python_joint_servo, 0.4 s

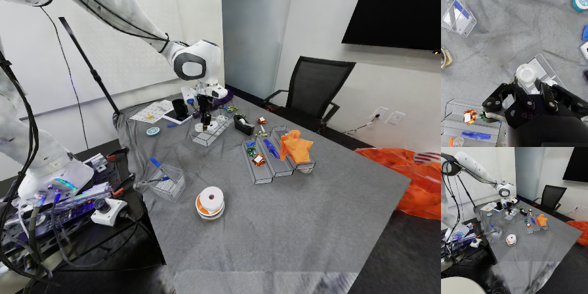R joints -7 30 -4 -107 5 125 4, 579 -92 126, -19 7 -98, 33 94 1, 50. Camera 314 -653 535, 39 62 -67, 82 -58 -6
arm.servo_j([-0.115, 0.516, -0.063, -1.865, 0.086, 2.187, 0.073])
arm.gripper.move(0.050)

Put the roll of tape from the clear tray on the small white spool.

arm.servo_j([-0.267, 0.466, -0.142, -1.948, 0.060, 2.208, -0.151])
arm.gripper.move(0.009)
